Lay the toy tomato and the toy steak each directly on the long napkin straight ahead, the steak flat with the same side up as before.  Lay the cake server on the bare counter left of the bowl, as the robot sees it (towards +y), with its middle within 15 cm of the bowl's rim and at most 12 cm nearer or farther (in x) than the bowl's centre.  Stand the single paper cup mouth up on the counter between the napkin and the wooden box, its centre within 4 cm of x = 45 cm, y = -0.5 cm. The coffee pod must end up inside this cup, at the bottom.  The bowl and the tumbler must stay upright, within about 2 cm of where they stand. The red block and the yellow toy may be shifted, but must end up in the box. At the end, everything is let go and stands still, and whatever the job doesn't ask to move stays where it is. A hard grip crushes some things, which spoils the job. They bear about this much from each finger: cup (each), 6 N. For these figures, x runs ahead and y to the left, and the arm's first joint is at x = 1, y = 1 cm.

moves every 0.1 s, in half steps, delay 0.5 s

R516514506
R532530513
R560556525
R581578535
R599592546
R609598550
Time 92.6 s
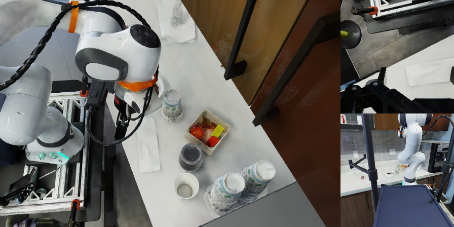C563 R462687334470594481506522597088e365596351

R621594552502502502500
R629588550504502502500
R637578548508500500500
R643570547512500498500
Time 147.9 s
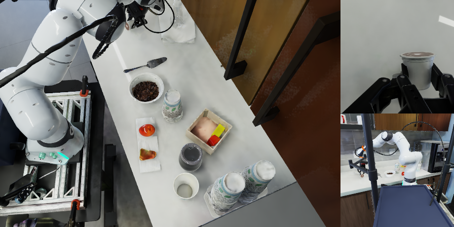C563 R450747501453588503445468577035e443632400

R498502504
R500502504
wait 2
R502502502
R508498480
R517494456
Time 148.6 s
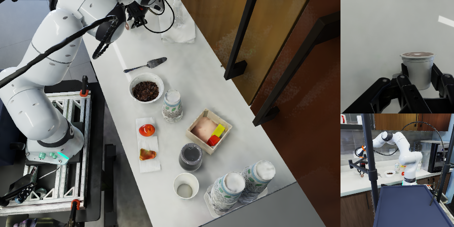C563 R450747501453588503445468577035e443632399

R530486413
R538474379
R543464353500502494490
R541458339498504492490
R533456333496506488490
R527456332496508484490
R523454332496510482490
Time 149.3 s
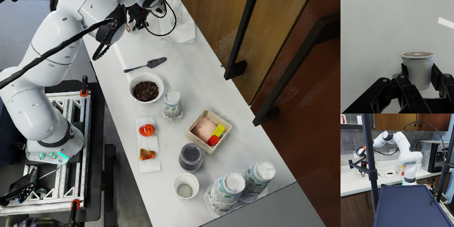C563 R452747495451587503445467577035e444629396

R521454332494512480490
R521452330494514476490
R523452330492514474490
R523450330492516472490
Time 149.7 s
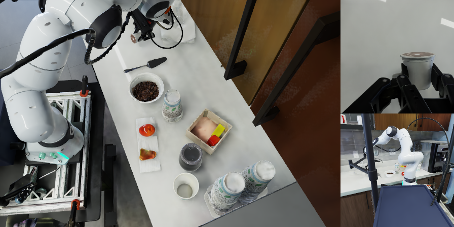C563 R460743474452588503447468578035e443618384

R523450330492516472490
R523448332492518472490
R523448332492518472490
R525448334492518472490
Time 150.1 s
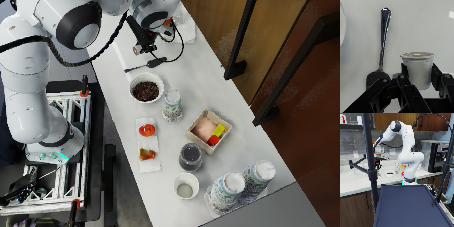C563 R465738452458591503449474582035e433606373

R525448336492516472490
R527450338492516472490
R529452338492514472490
R535458337492512474490
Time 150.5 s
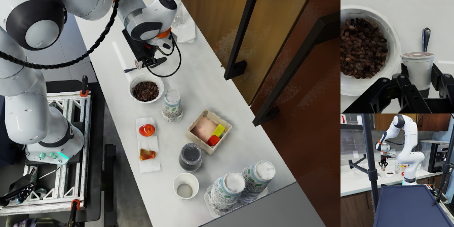C563 R469732428468595502454483587035e418597364

R539460335492510474490
R545466337494506478490
R549470339494504480490
R555476343496502484490
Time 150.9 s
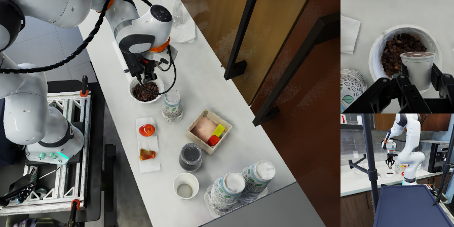C563 R473726405478597501461490592035e402592358

R561480345496500486490
R565484349496500488490
R569488349498498488490
R575488351498498490490
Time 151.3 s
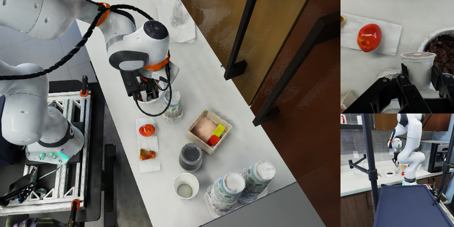C563 R479721381487599500467496594035e391591354

R581492351498496492490
R585494351498496494490
R587498350498496496490
R589500348
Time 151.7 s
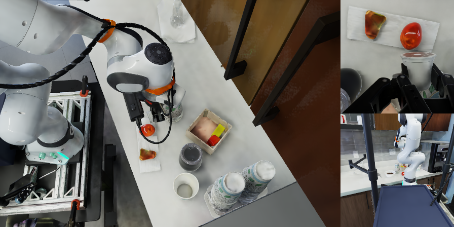C563 R486719358492600499469498595035e389591351

R589502346496496496490
R587502348496496496490
R585502351496496496490
R574504375
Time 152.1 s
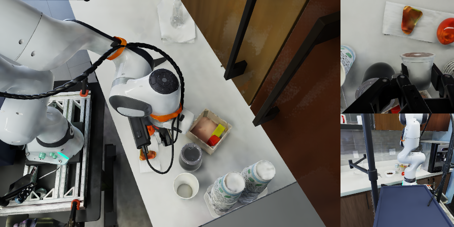C563 R494716337496600501469498595035e394591349

R564504401
R547504439
R535502469
R524500486
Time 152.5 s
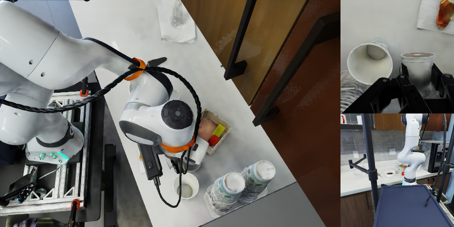C563 R504716316499600501469498595035e404592345

R518498492
R514498494
R514498494
R512498494
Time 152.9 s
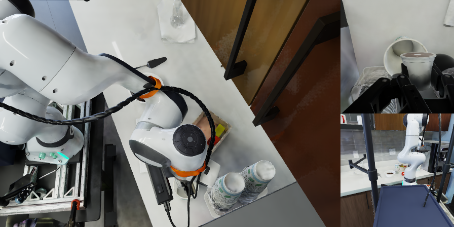C563 R510716302500600500468500595035e412594341

R508500496
R504502498
hold
hold
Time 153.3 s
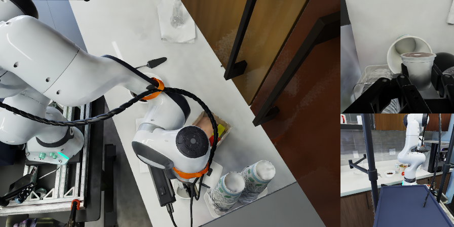C563 R512716301500600500468500595035e414594341

hold
hold
hold
hold
